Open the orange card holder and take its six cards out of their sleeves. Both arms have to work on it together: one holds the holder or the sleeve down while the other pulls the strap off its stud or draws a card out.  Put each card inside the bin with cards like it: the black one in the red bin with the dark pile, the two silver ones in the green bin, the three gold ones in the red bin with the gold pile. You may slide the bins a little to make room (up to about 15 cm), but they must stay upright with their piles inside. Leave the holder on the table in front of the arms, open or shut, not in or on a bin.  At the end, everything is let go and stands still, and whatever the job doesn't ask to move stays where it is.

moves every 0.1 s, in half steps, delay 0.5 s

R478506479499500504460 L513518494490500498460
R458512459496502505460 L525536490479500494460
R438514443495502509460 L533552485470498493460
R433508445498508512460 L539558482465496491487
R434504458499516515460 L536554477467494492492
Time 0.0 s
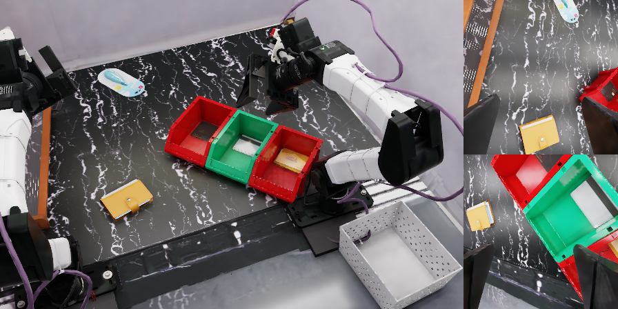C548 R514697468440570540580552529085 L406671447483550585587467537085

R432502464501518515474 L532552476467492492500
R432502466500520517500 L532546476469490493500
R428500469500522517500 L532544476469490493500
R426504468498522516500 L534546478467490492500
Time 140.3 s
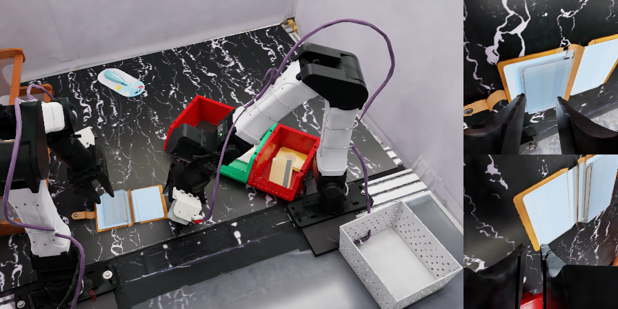C548 R463735428443581486419442499015 L427735430533594508591466525031

R487510489497496509500
R489514489497496507500
R489514489497496507500
R489508489497496507500
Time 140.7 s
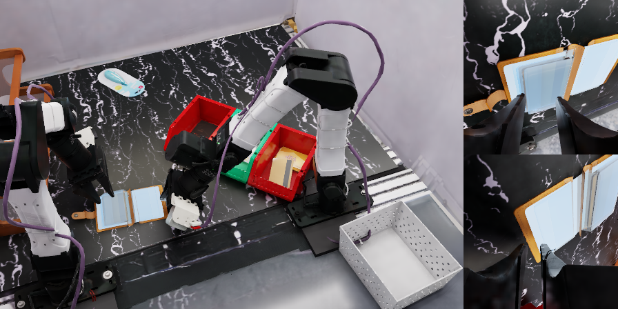C548 R461738428440579485420439499015 L427735430533594508591466525031

R491502490497496507500
R495502490498496506500
R498502489496496505500
R498502489496496505500
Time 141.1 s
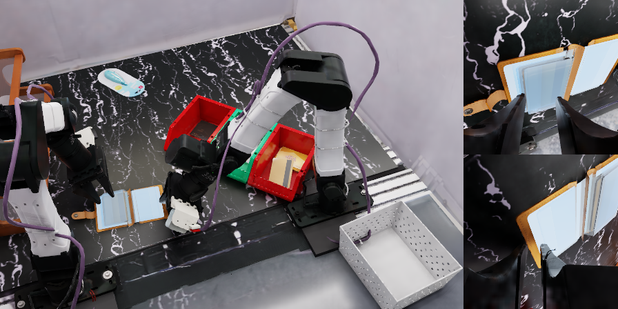C548 R460741427440578485421439499015 L427735430533594508591466525031

R498502489497496503500
R499502491
R499502491
R500502494
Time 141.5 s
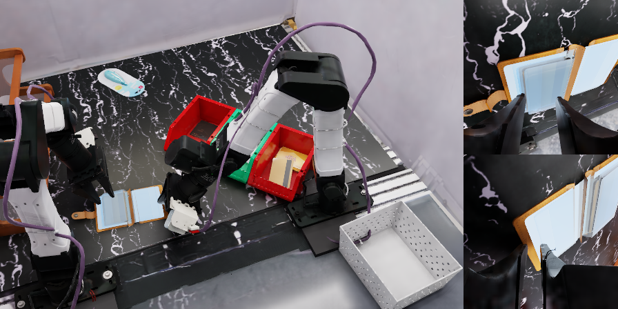C548 R459741427439577485422438498015 L427735430533594508591466525031

R502504494
R501502496
R501502496
R501502496
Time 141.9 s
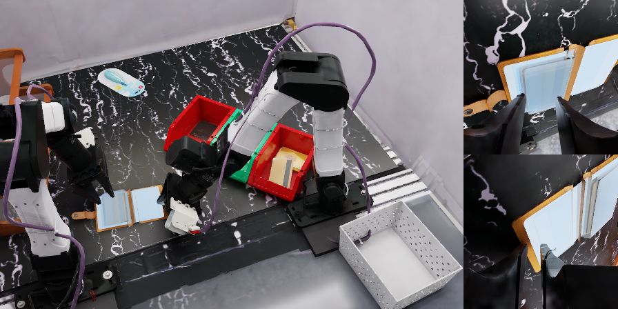C548 R459741427437576484423436498015 L427735430533594508591466525031

R501502496
R501502496
R501504496
R501502496
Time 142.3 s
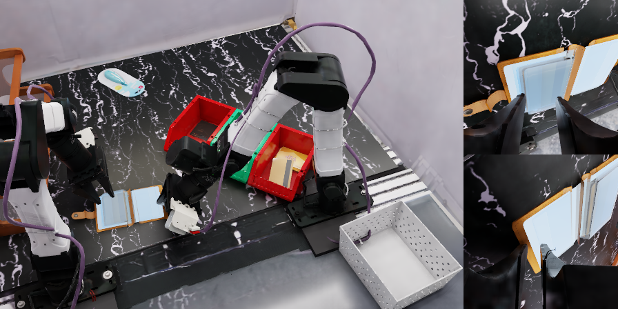C548 R459741427437576484423436498015 L427735430533594508591466525031

R501502496
R501502496
R501502496
R501502496
R501502496 L501510498
L501520496499502502500
L501524496
L502528494
L503526493
L503526493
L506516496
L510510497
L514500497
L516496497
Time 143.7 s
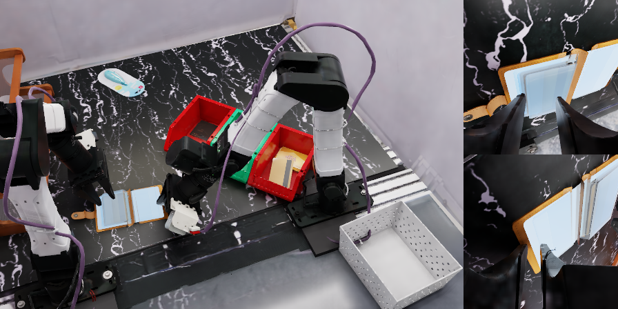C548 R459741426437576484423436498015 L427737430533594507591466525031

L515488499498498499500
L515480501499496497500
L520468503501496492500
L526458505503496486500
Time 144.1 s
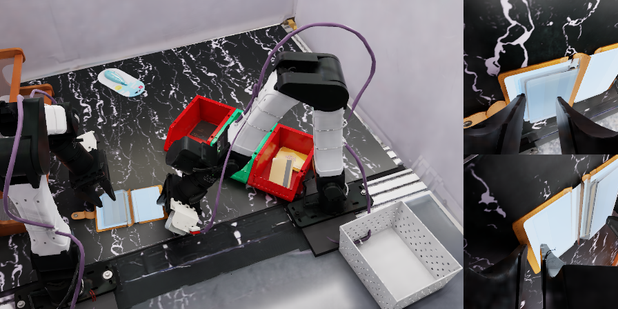C548 R459741426437576484423436498015 L428738430533594507591466524031

L531450507504496482500
L535442509508496479500
L533450508507496481500
L530462507506496483500
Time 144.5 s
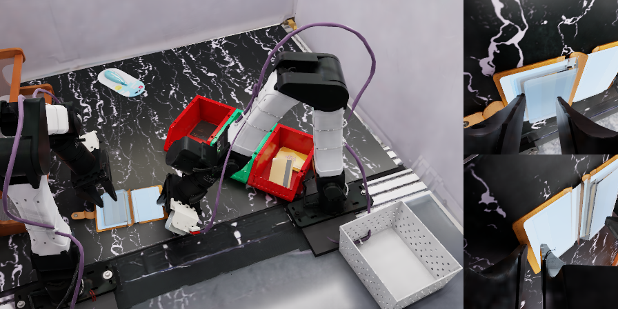C548 R459741426437576484423436498015 L428738430533594506591466523031

L523472507503496486500
L521478506502496488500
L519480505502496488500
L519482505503496491500
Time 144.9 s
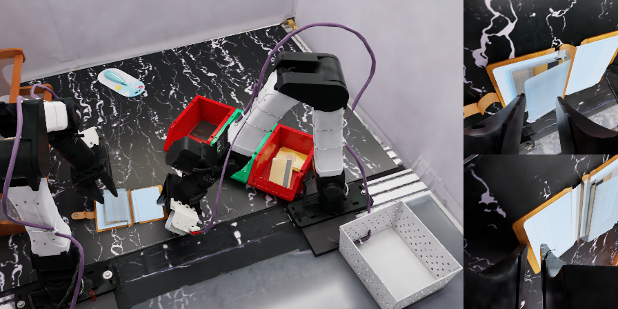C548 R459741426437576484423436498015 L430733430536593507590463523031

L518484504503496491500
L516486504503498493500
L512492502
L506500500
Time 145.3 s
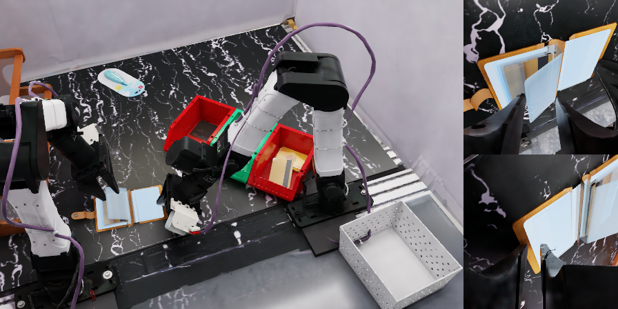C548 R459741426437576484423436498015 L431732431538592508589461523031

L501504498
L499506497
L499506497
L504500500500502500500
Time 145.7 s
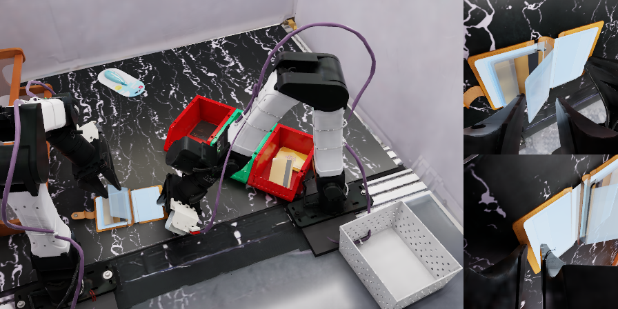C548 R459741426437576484423436498015 L433729431542590510587457524031

L512494502501502498500
L520488503
L522486504
L526492505
L525498507498498506500
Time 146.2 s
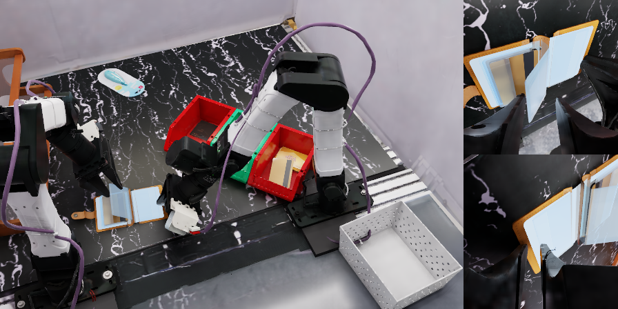C548 R459741426437576484423436498015 L433729431542590510587457524031

L530506516499496508500
L537514527502496511500
L541522534504496512500
L539528538504494512500
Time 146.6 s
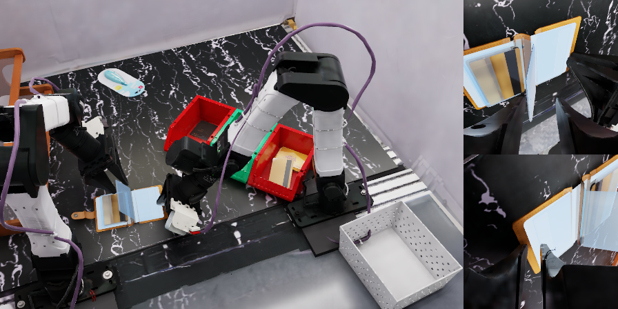C548 R459741426437576484423436498015 L439726432547588509585452523031

L530540539503492514500
L524546539505492515500
L511554538507492515500
L502560535509492516500
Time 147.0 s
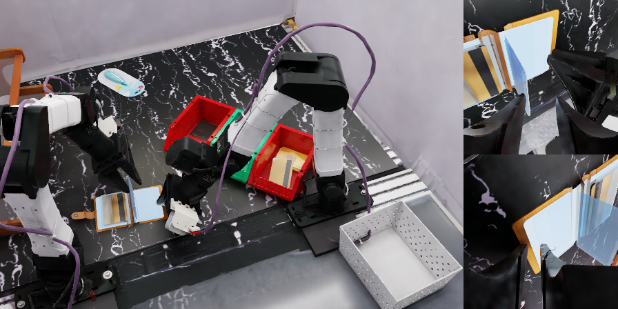C548 R459741426437576484423436498015 L448725432549587507584451522031

L487554529509492516500
L465526519506494524500
L446498508501494530500
L445496503501496530500
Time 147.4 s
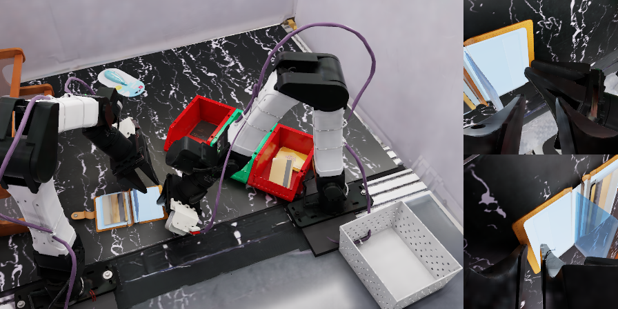C548 R459741426437576484423436498015 L455728433550587505584451523031

L449496506502496529500
L456504505506498524500
L457510505504498523500
L460512509507498522500
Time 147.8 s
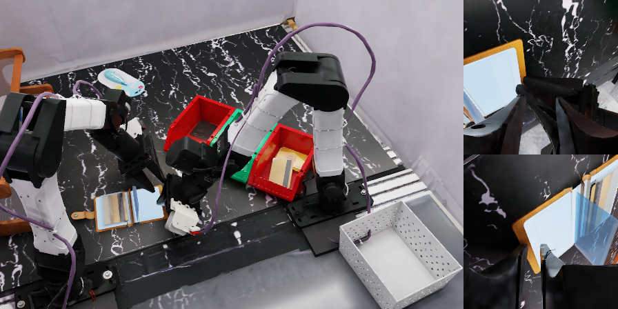C548 R459741426437576484423436498015 L458731436549587507584451524031

L462510511507498522500
L464510512508498520500
L470508512507500515500
L479506509507500511500
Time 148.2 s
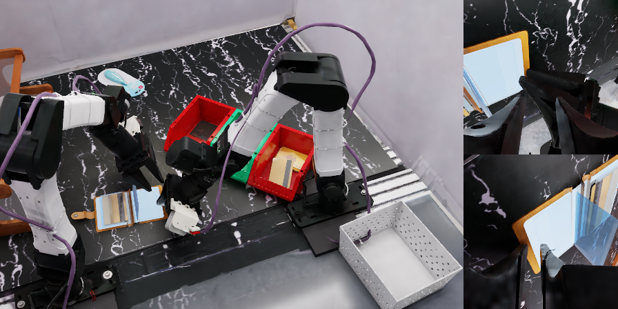C548 R459741426437576484423436498015 L457729435547588505585453525031

L487504506504500508500
L495502502
hold
hold
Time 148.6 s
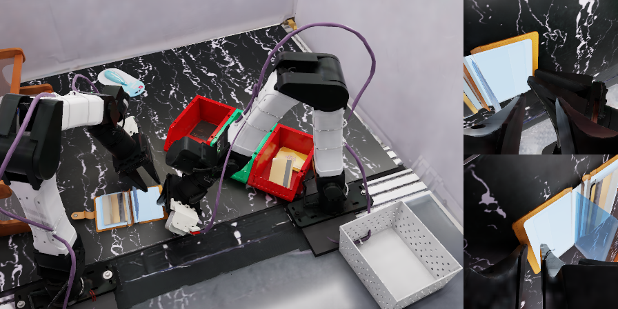C548 R459741426437576484423436498015 L453730436541591507587458525031

hold
hold
hold
hold
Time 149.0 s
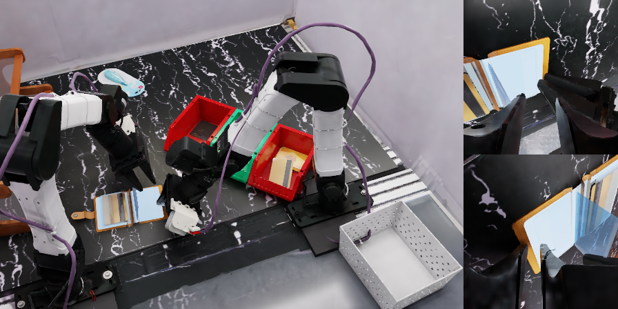C548 R459741426437576484423436498015 L451730436538592508589461524031

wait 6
L474494490496500511540
L445486482493500523540
L434486476492500527530
L417494471490500539500
L413504465484502548500
L430510470485504541500
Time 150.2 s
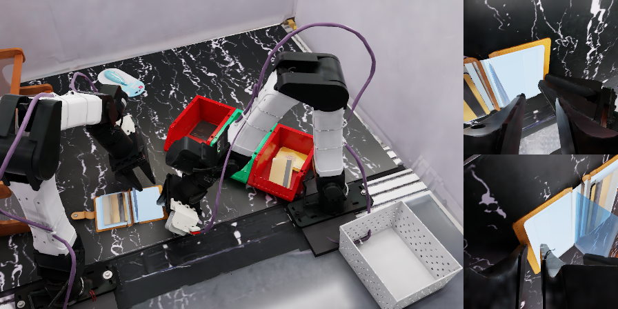C548 R459741426437576483423436498015 L451730436538592508589462524036

L429516472484504543500
L433522473484502543500
L436522476485502541500
L449530481487502534500
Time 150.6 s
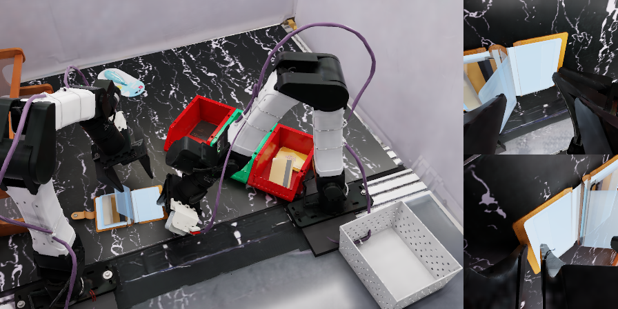C548 R459741426437576483423436498015 L443727435526596507593473526071

L461536483488502526500
L470540484489502519500
L474542484488502515500
L477546483488502515500
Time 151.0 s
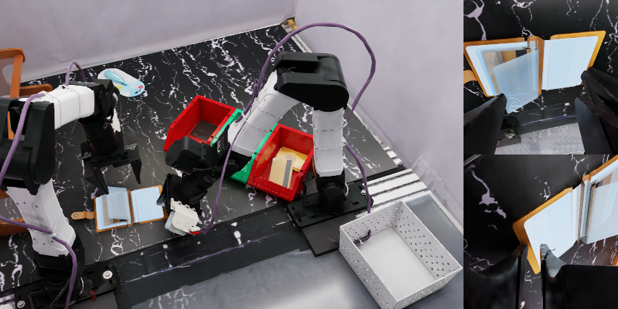C548 R459741426437576483423436498015 L436728432510599504596489526071

L479548482489502513500
L479548482489502513500
L479544482491502514500
L481538482491502512500
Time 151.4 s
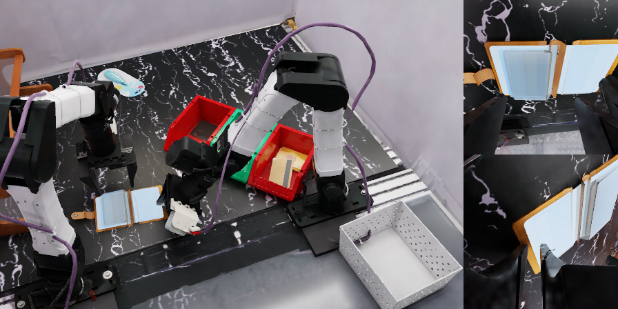C548 R459741426437576483423436498015 L433729432503600502596496526071

L483534483491502512500
L485530484490502509500
L485528484490502509500
L484528481490502509500
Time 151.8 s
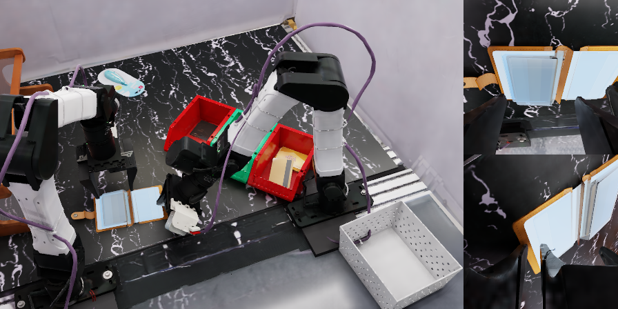C548 R459741426437576483423436498015 L432732432501600501596499526071

L485526482490502509500
L487524482491502507500
L491514490493502506500
L493506495
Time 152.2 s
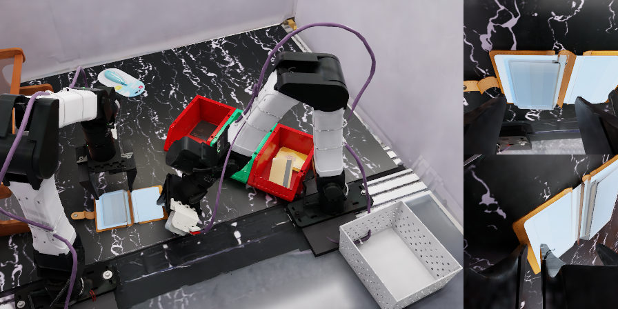C548 R459741426437576483423436498015 L432733432500600501596499526071

hold
hold
hold
hold
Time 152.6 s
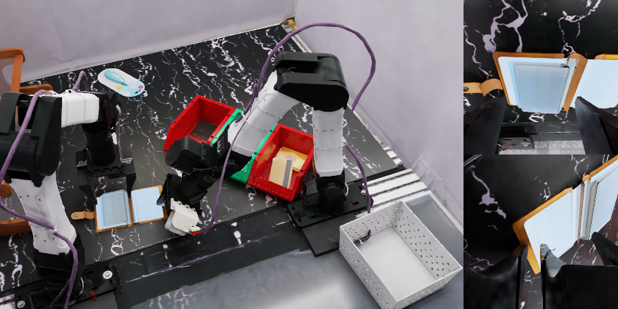C548 R459741426437576483423436498015 L430736429497600497597504526071

hold
L496494499504500482460
L491488497508500467460
L486482497513500454470
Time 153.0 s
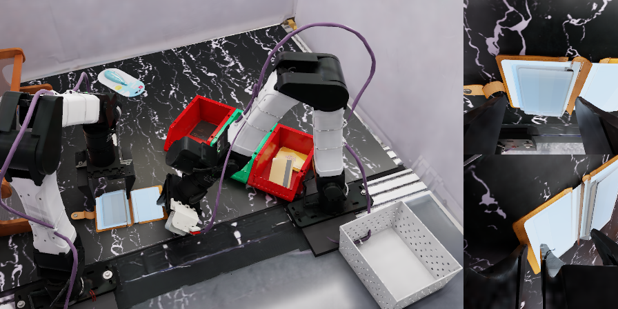C548 R459741426437576483423436498015 L430736430496600497597505525071

L490470505518502445500
L505478510523506444500
L515490510520508446500
L521498508516510457500
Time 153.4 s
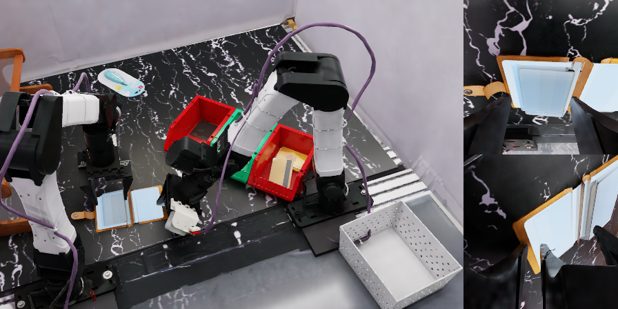C548 R459741426437576483423436498015 L428737429499600496597502526034

L522494510514508469500
L520490514512506479500
L519490511510504485500
L514492509507502488500
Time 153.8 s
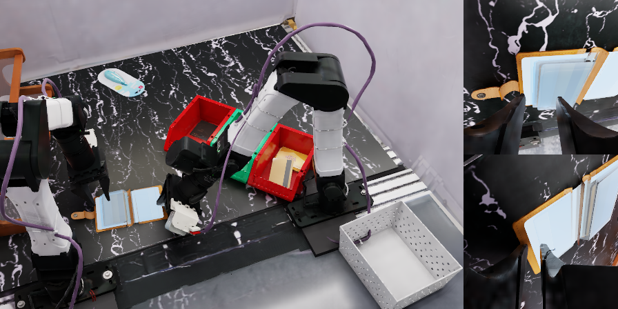C548 R459741426437576483423436498015 L424736428520598502594480529031

L512492507506500489500
L511492506505500491500
L507494505504500495500
L503494503
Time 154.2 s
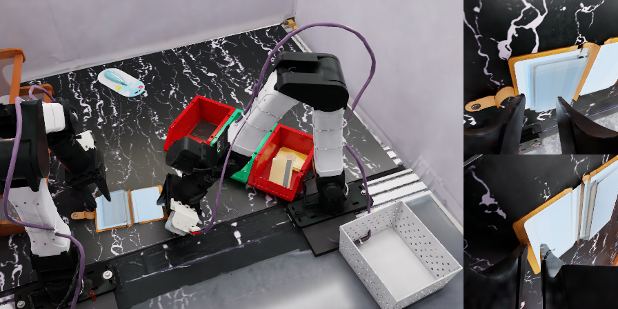C548 R459741426437576483423436498015 L425736428529596505592471525031

L501496503
hold
hold
hold
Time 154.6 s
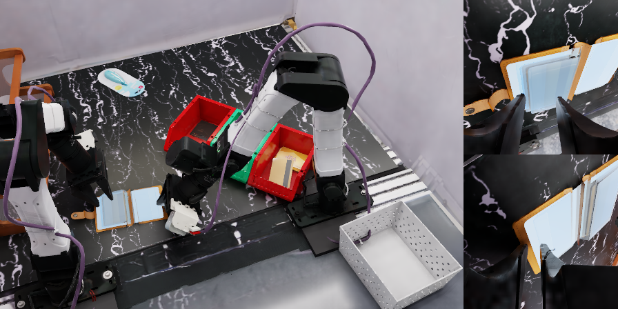C548 R459741426437576483423436498015 L427736429533594506591466524031

hold
hold
L497510501
L499518502497500503500
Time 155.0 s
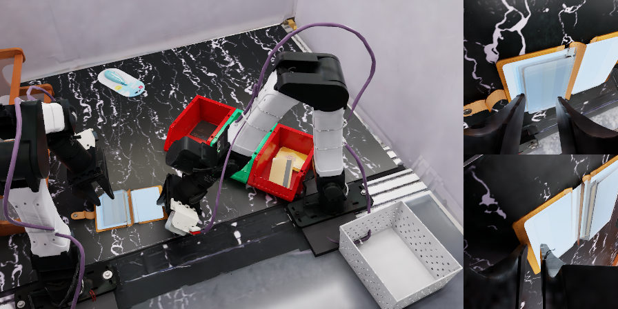C548 R459741426437576483423436498015 L427735429534594507591466524031

L499528502
L500538500
L503532497
L509522499495498502500
L512506502
L516500504
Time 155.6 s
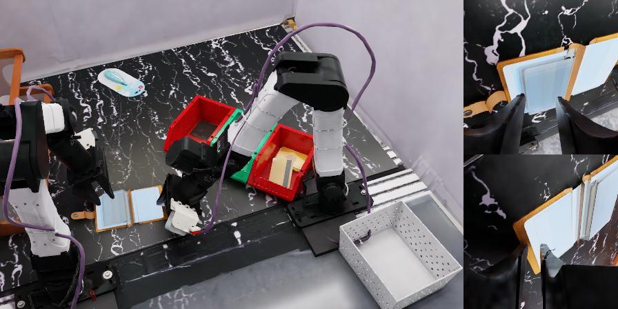C548 R459741426437576483423436498015 L427735430534594508591465523031

L516492502496498500500
L516484504496498499500
L518474504498498493500
L522464508500498487500
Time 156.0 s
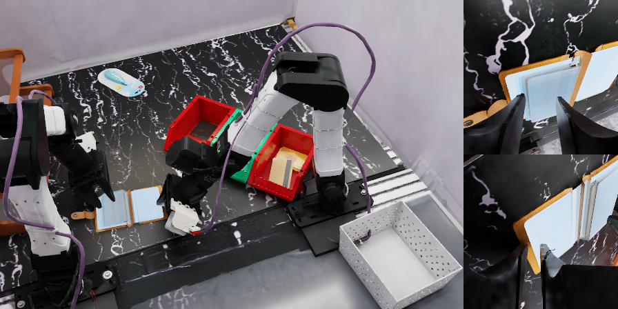C548 R459741426437576483423436498015 L427738430534594508591465523031

L532450512503498482500
L540440513505498476500
L544446514504498478500
L546454515501498481500
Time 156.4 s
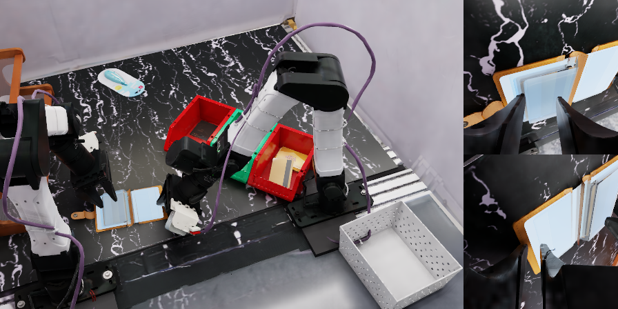C548 R459741426437576483423436498014 L428738430533594508591466523031

L545466512499498485500
L545472512499498487500
L545474512499498487500
L546476513499498487500
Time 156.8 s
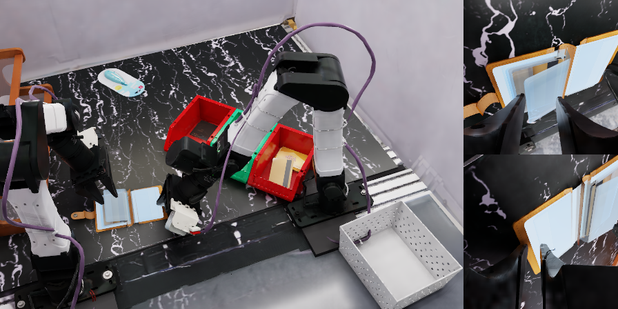C548 R459741426437576483423436498014 L430733430537592509590462522031

L545478512499498487500
L538484512499498487500
L534488511499500487500
L533490510498500489500
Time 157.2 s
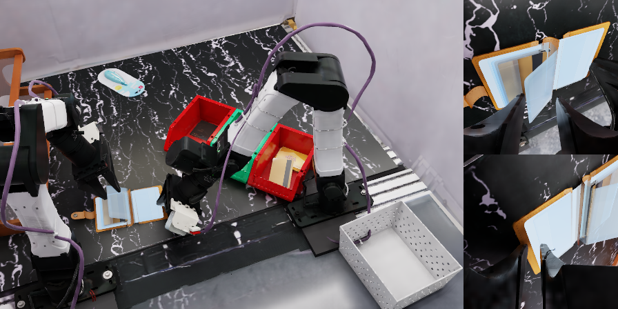C548 R459741426437576483423436498014 L432730431538592510589461523031

L531490509500500489500
L531490509498500489500
L529492509498500489500
L529492509500500489500
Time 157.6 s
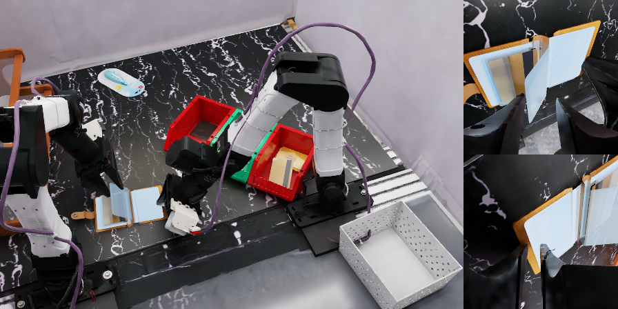C548 R459741426437576483423436498014 L433729431538592510589461523031

L529492509500500489500
L534488511500500489500
L538484512500500489500
L550484514500500489500
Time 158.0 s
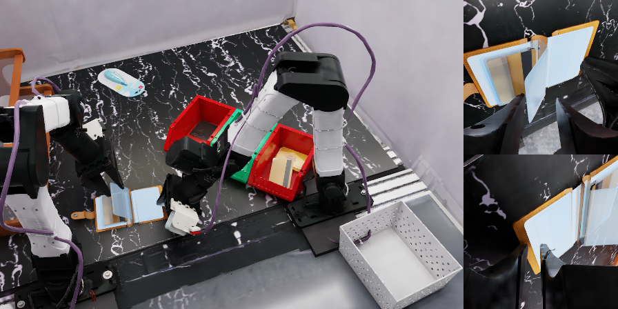C548 R459741426437576483423436498014 L434729431538592510589461523031

L559486518498500489500
L563494519498500489500
L561502520497500490500
L548510520496498494500
L538512518497496497500
L531508520499494497500
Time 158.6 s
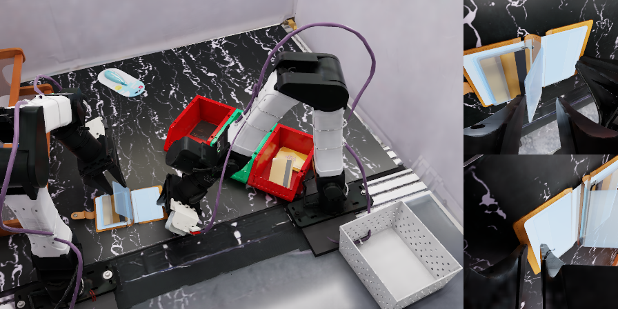C548 R459741426437576483423436498014 L437727432539591510589460523031

L529508519
L525510518
L526514516
L523514513
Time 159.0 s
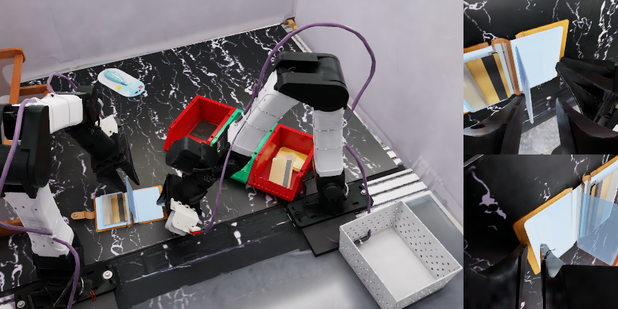C548 R459741426437576483423436498014 L444727433542590509588457521031

L519510511
L513508511
L510508508
L508508507
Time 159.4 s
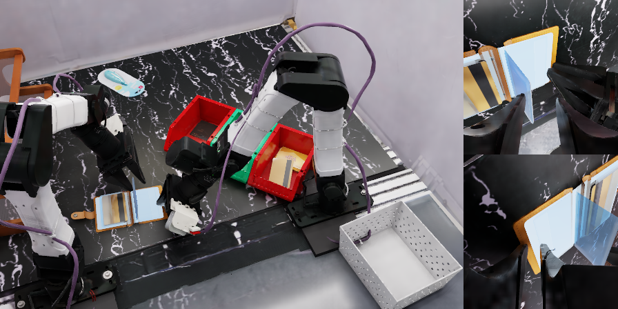C548 R459741426437576483423436498014 L447728434543590510587456522031

L508508507
L506506507
L504502506
L502496507
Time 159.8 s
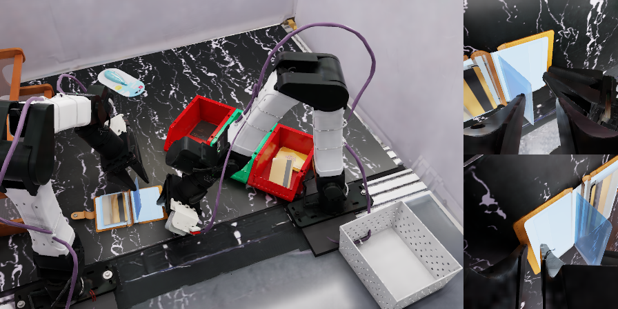C548 R459741426437576483423436498014 L448728435543590510587456522031

L501494509
L500494506
L499496504
hold
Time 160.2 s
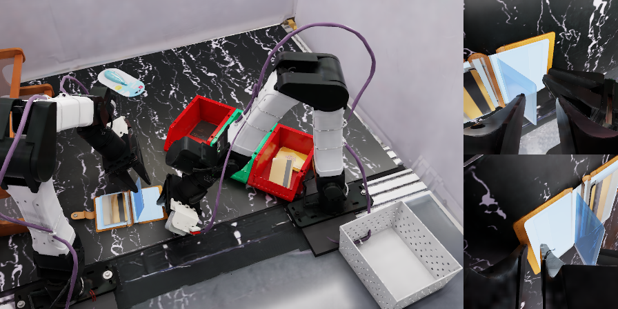C548 R459741426437576483423436498014 L449730435543590508587456524031

hold
hold
hold
hold
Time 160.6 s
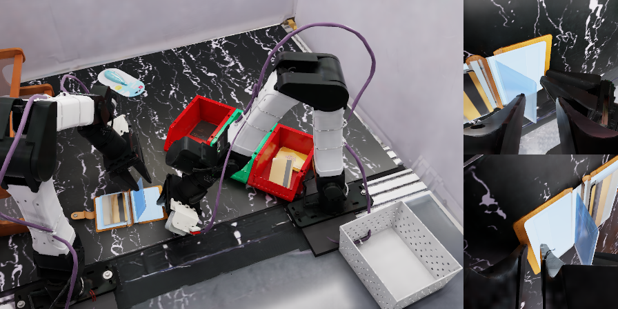C548 R459741426437576483423436498014 L449729436543590509587456524031

hold
hold
hold
hold
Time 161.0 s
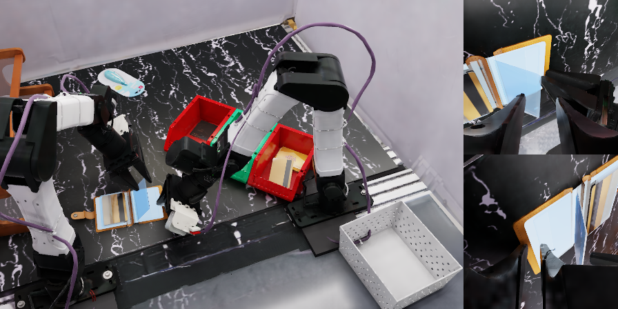C548 R459741426437576483423436498014 L449729436543590509587456524031

hold
hold
hold
hold
